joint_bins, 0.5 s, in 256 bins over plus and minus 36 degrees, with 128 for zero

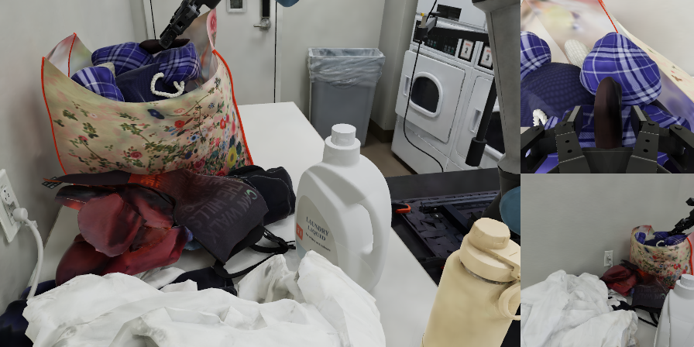R joints -217 -68 77 -134 -61 -34, 752 -250 380, 69 8 -72, 12 -99 0, 50. Camera 610 653 551, -6 -87 -50, -100 7 0

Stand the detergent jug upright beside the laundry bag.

121 101 123 164 132 121 149
